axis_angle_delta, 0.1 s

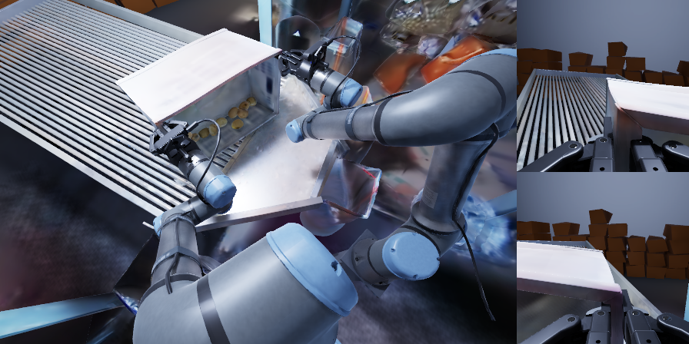R 719 -434 335, 100 7 -2, 7 -99 8, 10. L 728 50 326, 100 4 0, 4 -99 13, 11. Camera 227 93 800, 34 -30 -89, -66 -75 0

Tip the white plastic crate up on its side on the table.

right position: 1.0 -0.9 -0.3; rotation: -0.06 0.10 0.99 1.5; gripper: 0.0
left position: -0.5 -0.6 -1.0; rotation: 0.18 0.52 0.84 2.2; gripper: 0.0
